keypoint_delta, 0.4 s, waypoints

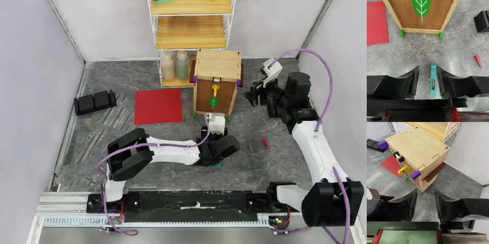R 228 708 543, -55 31 77, 80 -8 60, 49. L 104 885 431, 15 53 84, 99 -8 -12, 47. Camera 955, -2 87 50, 100 3 0

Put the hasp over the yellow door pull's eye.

R514505508471520433449523468 L505494434505524482497516490
